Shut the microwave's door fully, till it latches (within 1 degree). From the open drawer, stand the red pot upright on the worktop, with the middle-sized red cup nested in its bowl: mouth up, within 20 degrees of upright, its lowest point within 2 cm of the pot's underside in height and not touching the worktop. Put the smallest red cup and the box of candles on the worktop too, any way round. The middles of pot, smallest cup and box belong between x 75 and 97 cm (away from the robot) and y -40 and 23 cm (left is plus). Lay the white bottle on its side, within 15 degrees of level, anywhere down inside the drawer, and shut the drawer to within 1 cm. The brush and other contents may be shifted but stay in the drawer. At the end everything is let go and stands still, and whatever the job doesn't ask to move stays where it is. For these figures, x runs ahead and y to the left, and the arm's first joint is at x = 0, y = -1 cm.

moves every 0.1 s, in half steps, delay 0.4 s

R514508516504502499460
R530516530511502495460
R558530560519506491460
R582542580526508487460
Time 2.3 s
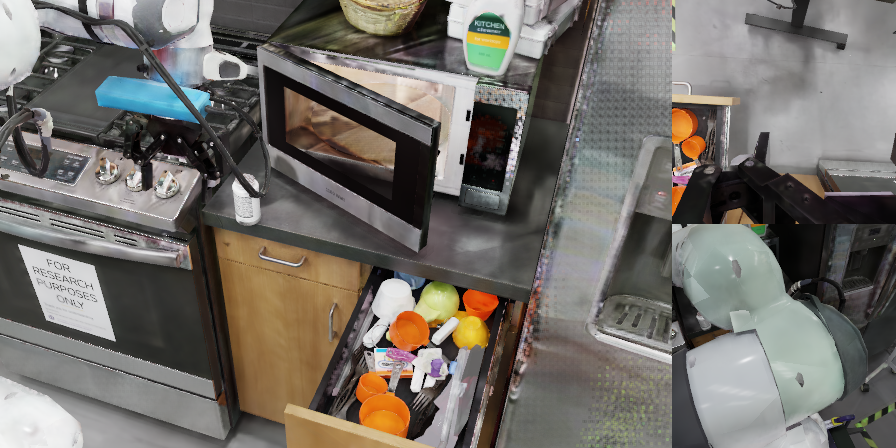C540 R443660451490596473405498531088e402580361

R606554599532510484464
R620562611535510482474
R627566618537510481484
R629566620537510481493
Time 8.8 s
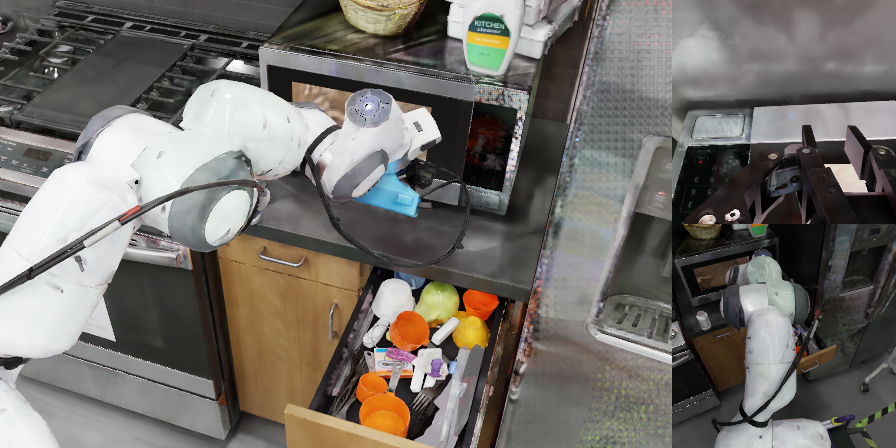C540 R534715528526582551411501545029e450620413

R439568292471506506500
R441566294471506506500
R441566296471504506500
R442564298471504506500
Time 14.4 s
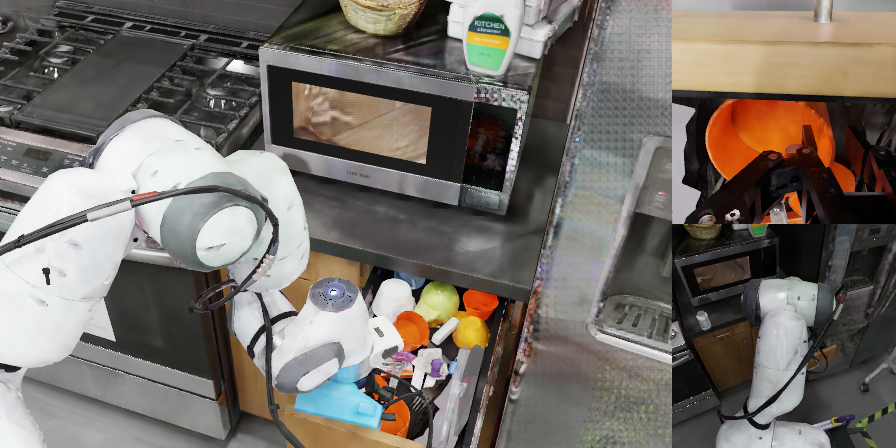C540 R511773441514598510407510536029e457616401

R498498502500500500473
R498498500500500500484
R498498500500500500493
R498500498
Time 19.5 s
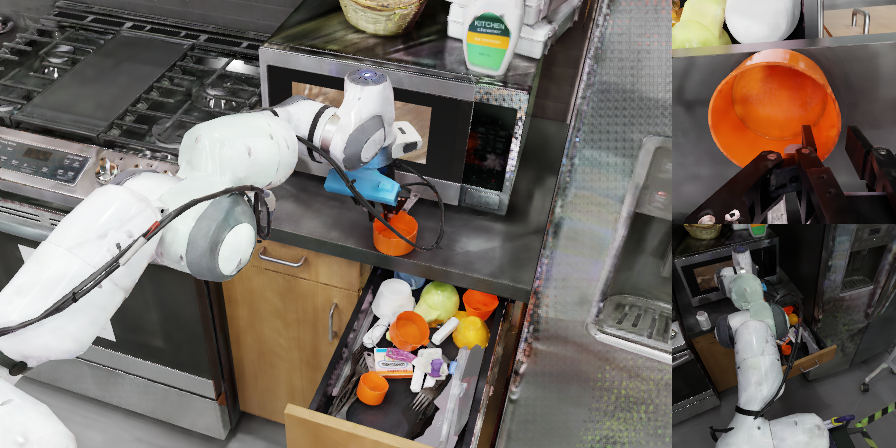C540 R523738533511599510410506544030e448651429

R499498494
R497498496
R497498496
hold
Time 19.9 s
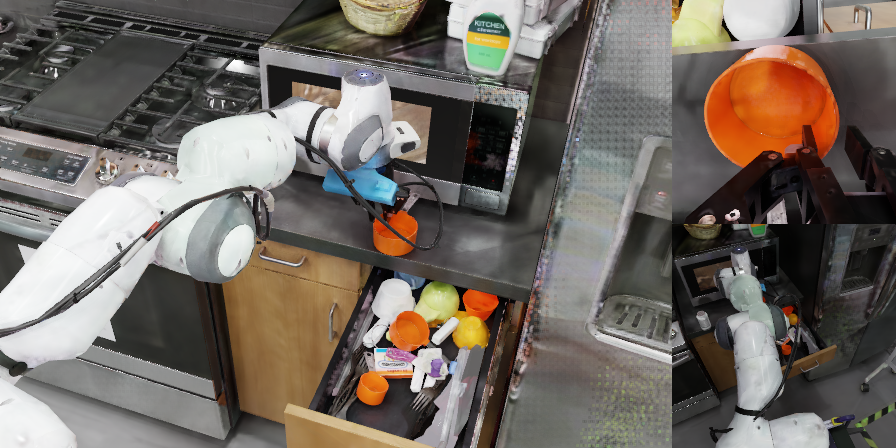C540 R523738533512599510411507545029e447652429

hold
R497480492
R496458487
R495440459
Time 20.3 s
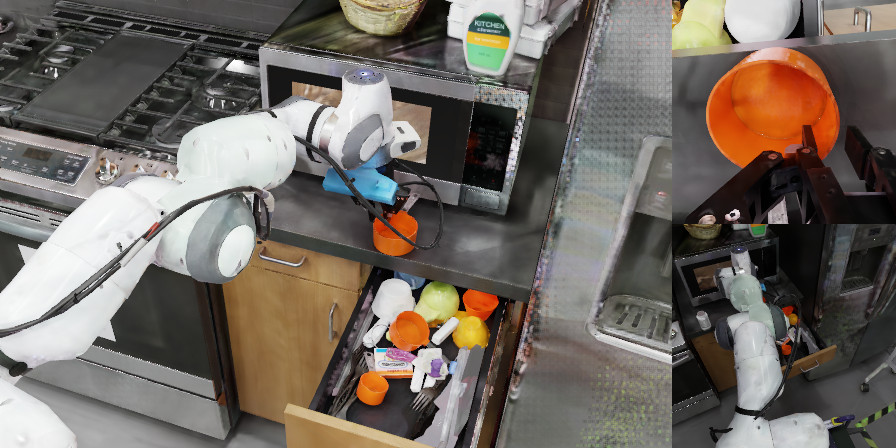C540 R523738533512599509411507545029e447652429

R493430430501502504500
R495448386503506508500
R492470348504508513500
R484502318506508517500
R470524302507508521500
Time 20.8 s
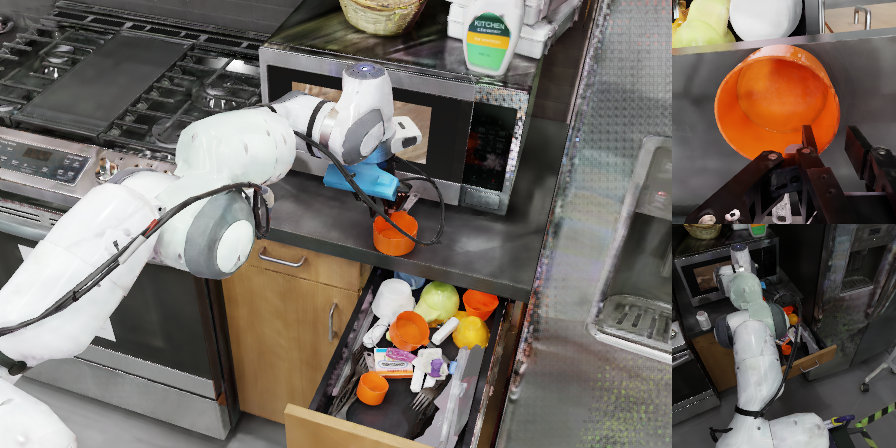C540 R523734532512599509411507545029e447648428

R457546298509508523500
R450554305509508521500
R448556315511508520500
R449556324512508518500
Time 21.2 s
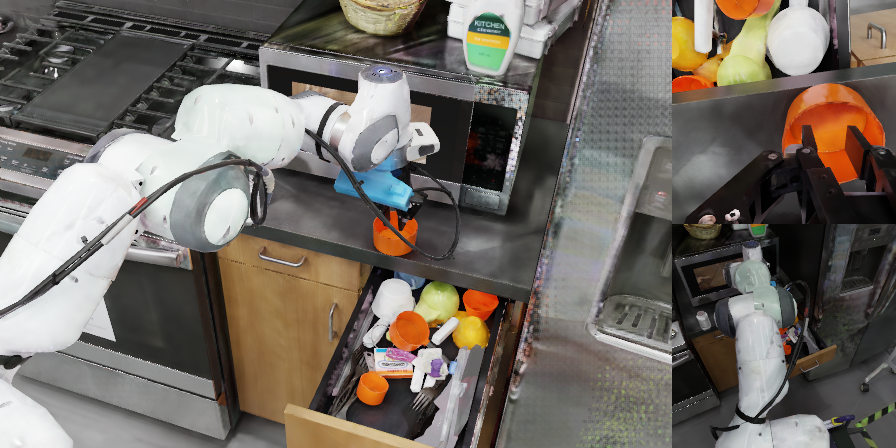C540 R529731511509599509415503552029e449628420

R453554328514508516500
R456554333514508514500
R462544350513506512500
R465536368511506510500
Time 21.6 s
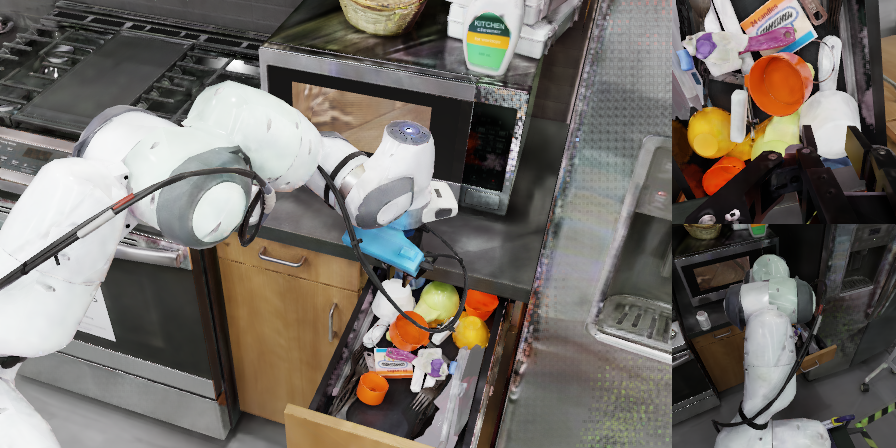C540 R528740487501599510418495557029e451618410

R468522405509502505500
R470510435510502503500
R472498468508498499500
R476490487508498497500
